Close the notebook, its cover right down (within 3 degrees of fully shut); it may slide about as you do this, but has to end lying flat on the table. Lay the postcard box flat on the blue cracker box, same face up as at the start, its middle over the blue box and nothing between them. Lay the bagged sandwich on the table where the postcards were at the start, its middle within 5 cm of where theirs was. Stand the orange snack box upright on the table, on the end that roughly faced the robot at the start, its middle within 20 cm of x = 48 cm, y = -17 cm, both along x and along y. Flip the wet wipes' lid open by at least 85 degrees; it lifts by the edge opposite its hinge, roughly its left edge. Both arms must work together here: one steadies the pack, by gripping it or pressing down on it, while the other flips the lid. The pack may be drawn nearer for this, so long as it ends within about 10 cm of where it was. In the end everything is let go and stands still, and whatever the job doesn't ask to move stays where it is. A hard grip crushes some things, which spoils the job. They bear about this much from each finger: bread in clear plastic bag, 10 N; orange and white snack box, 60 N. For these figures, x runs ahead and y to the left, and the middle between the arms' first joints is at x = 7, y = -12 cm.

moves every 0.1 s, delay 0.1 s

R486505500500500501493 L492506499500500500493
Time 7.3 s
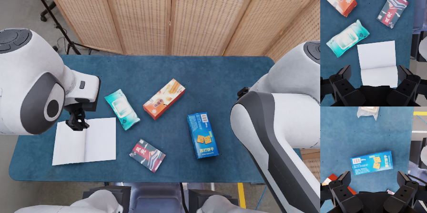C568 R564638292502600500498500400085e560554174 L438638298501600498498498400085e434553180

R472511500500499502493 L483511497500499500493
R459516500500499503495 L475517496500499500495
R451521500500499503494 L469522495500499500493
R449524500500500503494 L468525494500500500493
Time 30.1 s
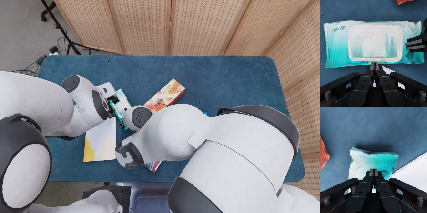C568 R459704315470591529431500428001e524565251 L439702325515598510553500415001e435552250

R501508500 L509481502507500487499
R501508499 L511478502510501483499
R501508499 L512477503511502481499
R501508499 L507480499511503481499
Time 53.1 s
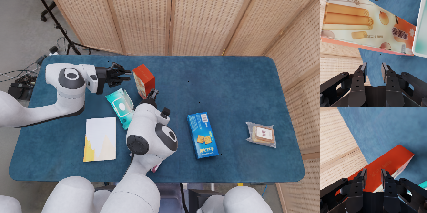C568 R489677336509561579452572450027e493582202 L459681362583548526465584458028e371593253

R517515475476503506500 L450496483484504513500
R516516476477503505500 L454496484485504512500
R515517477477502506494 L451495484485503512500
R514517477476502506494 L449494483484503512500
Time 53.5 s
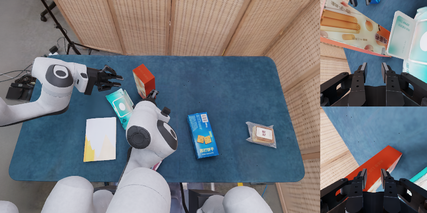C568 R488677333505571570449562440026e502570206 L449682354578560515455572446028e377580249

R514517479477502506500 L452492486486503511500
R512517477477501506500 L450491485486503512495
R511517474476501507500 L450491484485504512495
R510517473478501507500 L454490486486503511500
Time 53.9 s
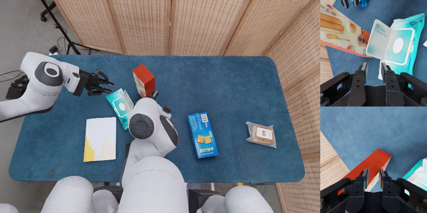C568 R487679329502581558446550432021e511562212 L438684346572570503447557437024e383572247

R510518469477500507495 L453491485485503511500
R510519465476499508495 L454491483485503512500
R510518467478499507500 L459491487487503511500
R512517462477499508500 L461492484486503513500
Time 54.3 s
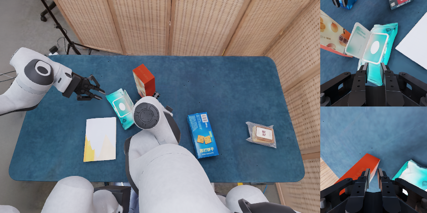C568 R487682324498589545444537425016e520556218 L427685337564576490441540429023e388567246

R513516458476499509500 L462493479484503515500
R513514460479499508500 L469493484487503512500
R514514455478499509500 L474494480487503514493
R514515449477499510500 L478497475487502517493
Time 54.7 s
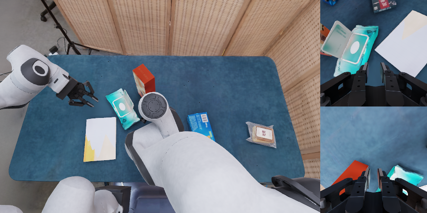C568 R488685319493594533444524421016e529552224 L421687329555581479437523426023e392564246

R513514454480499509500 L482496479489502514495
R514513453480499509494 L491499474490502516500
R514513451480499509494 L498501470491501517500
R514512452481499509500 L500501471492501517500
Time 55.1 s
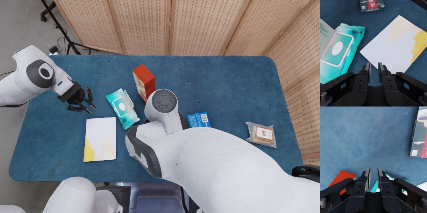C568 R489688311487597518444508418015e535550227 L418689321544584469435506424015e398561247

R514512451481499509500 L507503473495501518494e543479496
R514511450481499509500 L512504476497501518494e546480495
R514511449480499510500 L516505476499501519500
R514510448481499510500 L521504478500501518500
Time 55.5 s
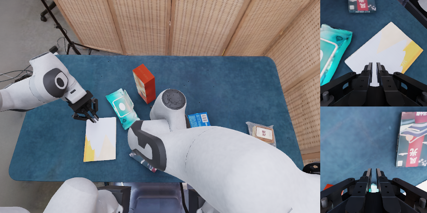C568 R492692301481598503444492417010e539549228 L424693308530587460436487424009e408556246

R514510448481499511500 L524504481502501517500
R514510447481499511500 L527503484503501515500
R510506456485499509500 L519499493503501511500
R510506456485499509494 L523499495504501510495
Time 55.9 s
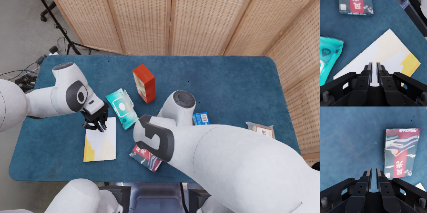C568 R496696291476596488446477419010e541549228 L432697298516590459439476424009e419551244

R509506453485499510494 L527500497505500509495
R510507449483499511500 L535502496506500510500
R509505457486499510500 L528499500505501507500
R509505457486500510500 L531499500505501508500
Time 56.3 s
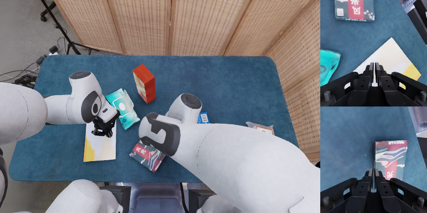C568 R498698284472594479448467421004e542549229 L439699293509591461442472423004e426550243

R508506455485500510500 L533500501505501508500
R509508452484500510490 L537501500506501508490
R508507458486500508496 L532500503505501506496
R508507462488500507496 L529499504505502506500
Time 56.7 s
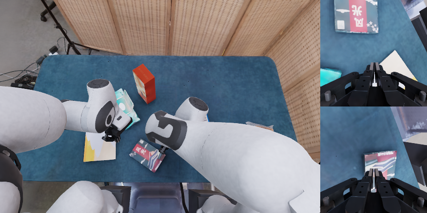C568 R501700274466588468451454426003e542549230 L450702287501593463446469422002e432549242

R506506465489500507500 L525498507505502505500
R505506467489500507500 L523498509505502504500
R504505469490500507500 L522498510504502503500
R504504472491500507499 L520497511504502503499
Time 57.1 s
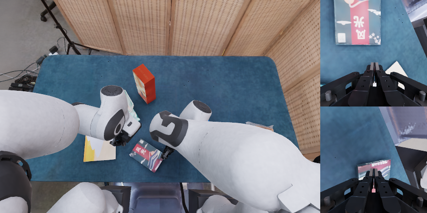C568 R503702268464585461453447429001e540550231 L456704284495594465448468421001e435549241

R503503475492500506499 L519497513503502502499
R502502476493501506499 L519497513503502501499
R501501477493501506499 L520497514503502500499
R501501476493501506499 L520498513503502500499
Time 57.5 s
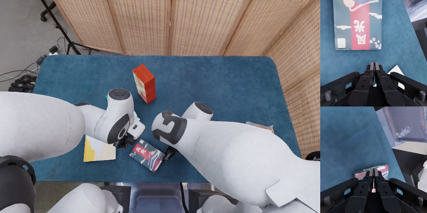C568 R504703265464583457454444431001e538551231 L458704282491594467449467420001e436549241

R501501476493501506499 L521498513502502499499
R501500479494501506499 L519497513502502499499
R500499481494501506499 L516497515502502498499
R499498483495502506499 L514496516502502498499
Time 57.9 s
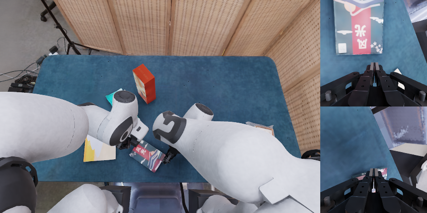C568 R504704263463582455455442432001e537551232 L460705281489594468450467420001e437549242

R499498484495502506499 L512496517501502497499
R498498484495502505499 L512496517501502497499
R498498484495501505499 L512496517501502497499
R499499486497501504499 L512495516501502497499
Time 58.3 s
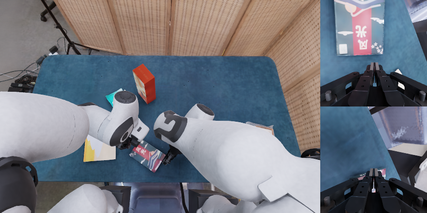C568 R504704262461580454456440433001e537551232 L461705282489594469449468420001e437549242

R500499491498501503499 L510496513
R500499495 L506497507
R499498498 L502498502
R499498501
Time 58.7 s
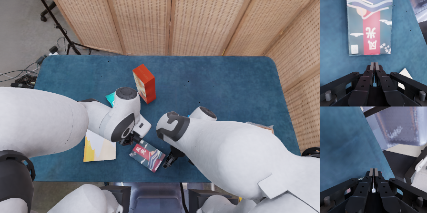C568 R505704259459578452457437435001e537551233 L464704286492595470448470420001e435549244

R498498501 L498499497
R498498501 L497499497
R498498501 L498499498
R498498501 L498499499
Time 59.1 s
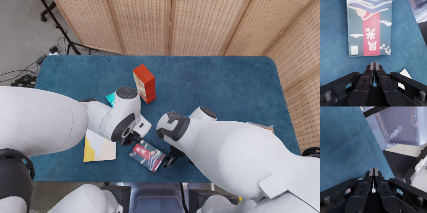C568 R505704259459577452457437435001e537551233 L464704285491595470448470420001e435550244

R499498501 L498499500
L498499501
L498499501
L498499501
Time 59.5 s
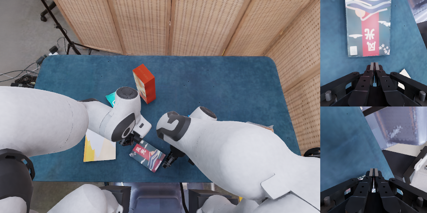C568 R504704259458577452457437435001e538551233 L464704285491595469447469421001e435550244

L498499501
L498499501
R501508501 L498506500
R500514502500499499499 L498514500500499501499
R499521503 L500520499
R500526503 L505525498499497499499
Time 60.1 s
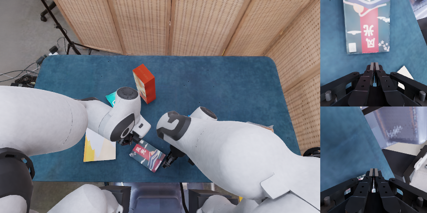C568 R503704259457577453457437436001e537552233 L462705286488595470447469421001e434550245

R500527503 L511525497499496497499
R500525504 L514523497499496496499
R499519505 L515518497500497496499
R497514506 L514513497500497497499
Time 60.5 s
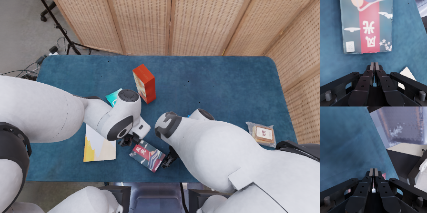C568 R503709259458577453457437435001e531554235 L461709285488594469447467422001e430553251

R496510506 L514510498501497497499
R495508506 L513508498501498498499
R495507505 L512507498501498498499
R495507505 L512507497501498498499
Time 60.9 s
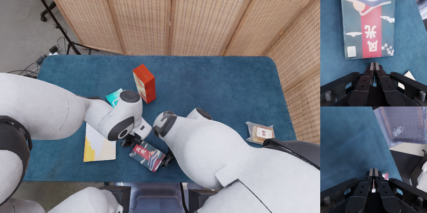C568 R502710260459578453457437435001e528556236 L463710284489594468447467422001e429554253

R495507505 L512507497501497498499
R495507505 L512507496501497498499
R494507505 L513507496501497498499
R494507505 L513507495501498498499
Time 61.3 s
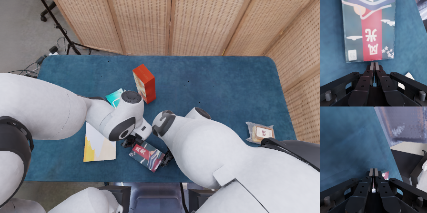C568 R501710261458578453457437435001e527556236 L464710284488594468447467422001e429554253

R495507505 L512507496501498498499
R495506505 L512507496501498497499
R495506505 L512507496501498497499
R495506505 L512507496501498497499
R495506505 L512507496501498497499
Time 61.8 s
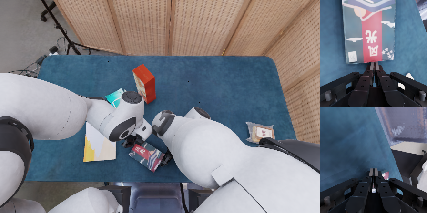C568 R501710261459578452458437435001e527556236 L464710284488594468447467422001e429554253

R495506505 L511507495501498498499
R495502505 L510503494500498498499
R495498505 L510499494500498497499
R495490505 L510492494500498497499
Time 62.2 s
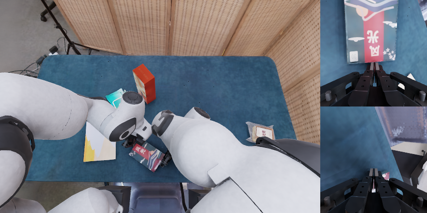C568 R501711261459577452457437435001e526557237 L465711284488595470448468421001e430554253

R495483505 L509485494500498497499
R494468506 L508471493
R492453507 L504460491
R488457508502502503499 L498470489499502502499
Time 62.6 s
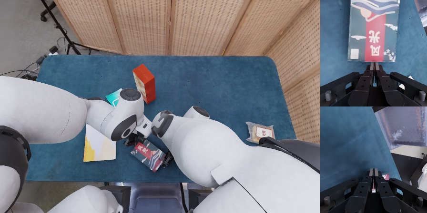C568 R504710260463578449457437435001e528556236 L468706286495595469450471419001e432552249

R484467508503503505499 L492485487500504505499e542489459
R484478506504503504499 L491497484499504506499
R489487504503502502499 L496502482497502503499
R493491505503502501499 L499503483495501500499
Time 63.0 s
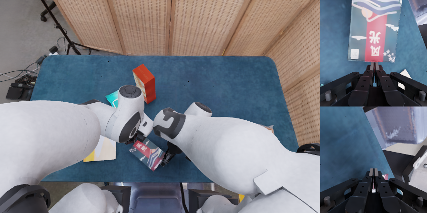C568 R502703261460576449458435436001e536552234 L467700287491596473449472419001e443548237

R493492505503502500499 L501502485495501500499
R493492506503502500499 L501502486496501499499
R493492506503502500499 L502502487496501499499
R493492506503501501499 L502501488496501499499
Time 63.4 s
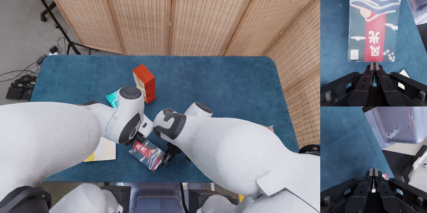C568 R502703261460576450458436436001e537552233 L467700286490596472449472419001e443548236

R493492506503501501499 L502501489496500499499
R493492507503501501499 L503501489496500499499
R493492507503501501499 L503501489496500499499
R493492507503501501499 L503501489496500499499
R493492507503501501499 L503501489496500499499
R493492507503501501499 L503501489496500499499
R493492507503501501499 L503501489496500499499
R493492507503501501499 L503501489496500499499
R493492507503501501499 L503501489496500499499
R493492507503501501499 L503501489496500499499
R511481513 L520490496496500499499
R528470519 L538479502496500499499
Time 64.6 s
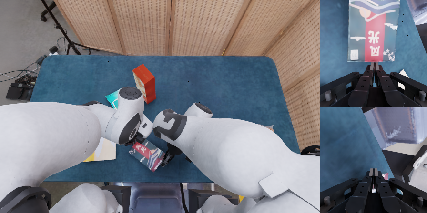C568 R502702261460577450458436436001e539551233 L467700285491596472449471419001e443548236

R539469523502502502499 L551477507497501500499
R542471523502504504499 L556479512
R539476519501504505499 L555484510
R538482516500503504499 L555491509496500499499
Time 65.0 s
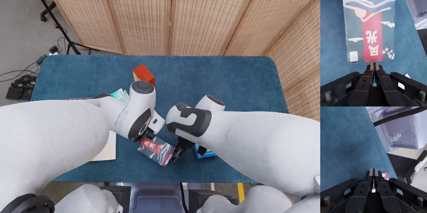C568 R515697267462579451457438434001e548549232 L478695289489596473448472419001e444548237

R537487514500501503499 L555496509495499497499
R536490514 L554499509494498497499
R536492515500499503499 L555501510494498497499
R538492517500499503499 L556501512494498498499
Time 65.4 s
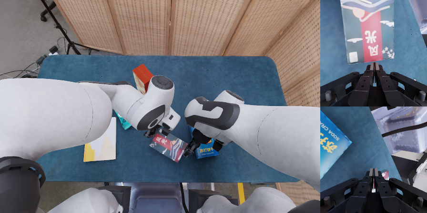C568 R529695271461579452455438435001e556548233 L491694293489596474447472420001e438551248

R538493519500499503499 L556500513495498498499
R540494520500498503499 L558500513495498498499
R541495520500498502499 L558500514496498499499
R540496520500497502499 L558500514496499499499e516528538
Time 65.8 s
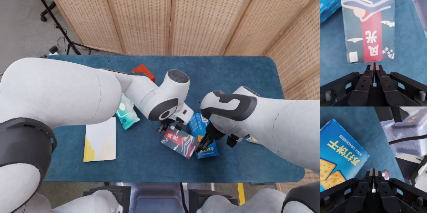C568 R540694275459578453455438436001e557548234 L503694297489596473448471420001e437556258

R540497520499497501499 L559500514496499499499
R540497520499497501499 L559500515497499499499
R538498519499497501499 L557500514497499499499
R526498514499497502499 L546499511497499499499
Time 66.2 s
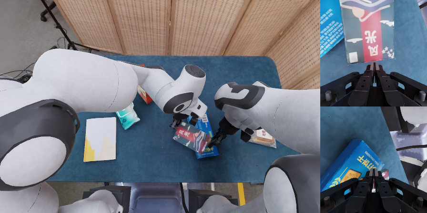C568 R556694280459579454455439435001e554550240 L518694301489595472448470420001e443563268

R519502512498497502499 L540503510497499498499
R513504509498498502499 L535505509498499498499
R510507508498498502499 L532507509
R506508507499498503499 L529506509
